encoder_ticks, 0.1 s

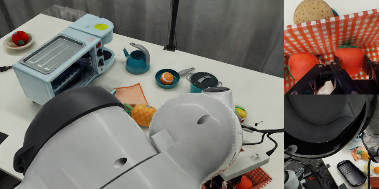R joints -62 39 31 -107 -52 119 -39, 431 -405 39, -36 -28 -89, -62 78 0, 42. Camera 60 -260 790, 67 20 -71, 28 -96 0
1343,2488,2396,836,1453,3405,1601,42

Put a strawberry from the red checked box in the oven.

1347,2431,2440,851,1508,3339,1576,1
